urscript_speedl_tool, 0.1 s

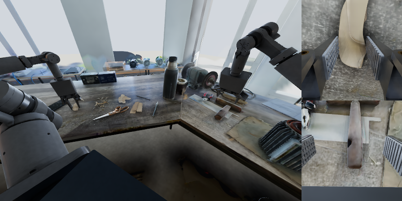R 426 323 475, 38 86 33, 65 0 -76, 81. L -525 442 557, 0 100 0, 88 0 47, 35. Base. Head 29 36. Camera 460, 0 58 82, 100 0 0

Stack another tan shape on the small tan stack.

speedl(in_tool([0.000, 0.000, 0.000, 0.00, 0.00, 0.00]), a=5) # right
rq_move(0) # right
speedl(in_tool([0.000, 0.000, 0.000, 0.00, 0.00, 0.00]), a=5) # left
rq_move(161) # left
set_base([0.000, 0.000, 0.00])
set_head([0.00, 0.00])
